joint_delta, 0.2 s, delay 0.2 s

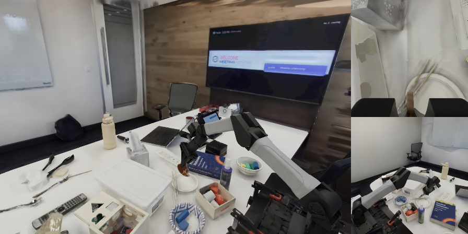R joints -17 159 129 -36 -30 5, 563 -80 112, 50 37 -78, -13 -86 -49, 9. Camera 92 542 669, 62 -71 -34, -75 -66 3

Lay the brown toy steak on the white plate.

R499573499547501498491
